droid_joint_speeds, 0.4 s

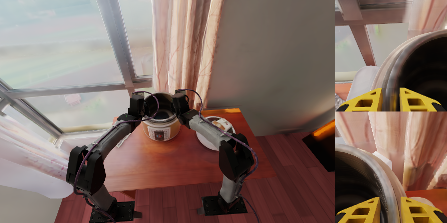R joints 27 107 87 -10 26 15, 514 -93 239, 89 -2 -45, -4 -100 -2, 16. L joints -22 103 81 -8 -19 -11, 511 132 241, 89 0 -46, 0 -100 1, 13. Camera -45 -6 835, 63 -2 -77, -5 -100 -2

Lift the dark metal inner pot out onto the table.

[-0.01, 0.09, 0.87, -0.77, -0.02, -0.06, 1.00, 0.00, 0.07, 0.82, -0.73, -0.01, 0.01, 1.00]
